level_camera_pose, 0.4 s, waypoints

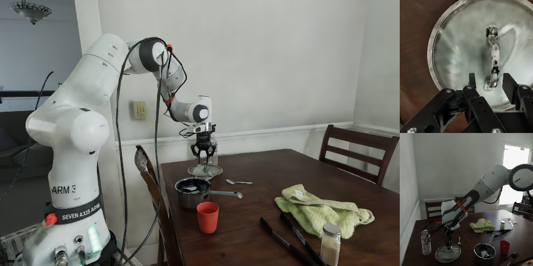R 7 402 1103, -3 100 -1, 99 3 -11, 40. Camera 498, -1 22 98, 100 3 0
R502601526497600499599503489040

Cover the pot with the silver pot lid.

R504604529500600500600500491041
